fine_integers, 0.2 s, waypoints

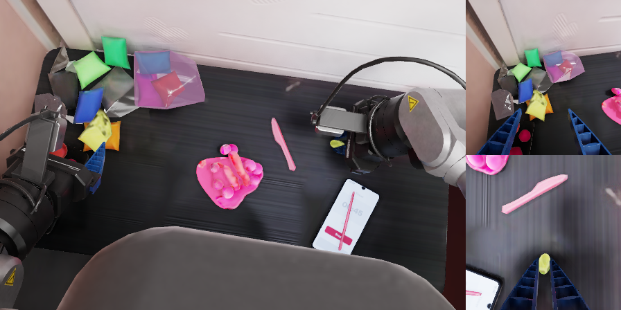R 384 -172 12, 0 35 -94, 100 2 1, 14. L 287 249 149, 75 -12 -65, -15 -99 1, 64. Camera 140 -14 941, 20 3 -98, 16 -99 0
38405,-17173,1245,-20129,-20483,-3735,1368,28653,24902,14927,27784,-1977,12882,6445

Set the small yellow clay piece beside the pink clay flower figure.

38354,-17259,4774,-20016,-20587,-3740,0,28614,24868,14935,27859,-1963,12644,6514
